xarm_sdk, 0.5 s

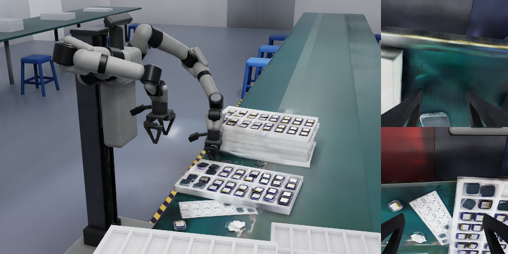R 296 -263 239, 0 -1 -100, 0 100 -1, 89. L 382 105 16, 0 -1 -100, -17 98 0, 49. Camera 930 -1647 828, -33 88 -34, 94 35 0
right.set_servo_cartesian([296.4, -262.7, 238.6, -179.4, 0.2, -179.7])
right.set_gripper_position(841)
left.set_servo_cartesian([381.6, 105.3, 16.3, -179.8, -0.3, -170.1])
left.set_gripper_position(464)

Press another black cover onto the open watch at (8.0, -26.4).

right.set_servo_cartesian([296.7, -262.8, 238.8, -179.4, 0.3, -179.7])
left.set_servo_cartesian([432.1, 103.6, 45.8, -179.9, 0.2, -164.1])
left.set_gripper_position(480)
